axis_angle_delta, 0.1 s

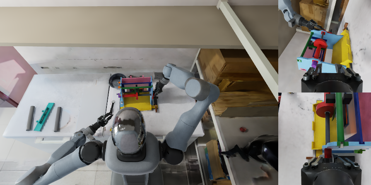R 490 -162 175, 1 26 -97, 100 5 2, 22. L 334 192 117, 70 -71 -1, -16 -14 -98, 38. Camera -174 -43 1177, 56 1 -83, 1 -100 -1

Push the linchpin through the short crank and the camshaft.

right position: 0.0 0.0 0.0; rotation: -0.20 0.56 0.80 0.1; gripper: 0.0
left position: -1.4 0.0 -0.5; rotation: -0.65 0.70 0.28 9.0; gripper: 3.7
